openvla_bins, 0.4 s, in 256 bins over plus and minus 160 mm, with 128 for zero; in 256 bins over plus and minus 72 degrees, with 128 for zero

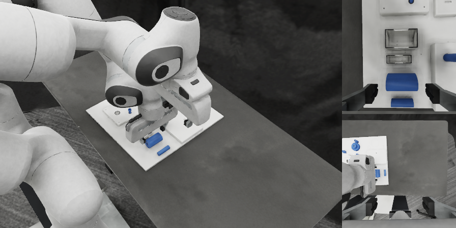R 15 -4 870, -1 70 71, 64 55 -54, 78. L -63 70 1156, 0 71 70, 75 -46 47, 76. Camera 922, 0 -71 -71

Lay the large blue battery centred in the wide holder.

128 128 128 128 128 128 255 128 133 133 128 128 128 255
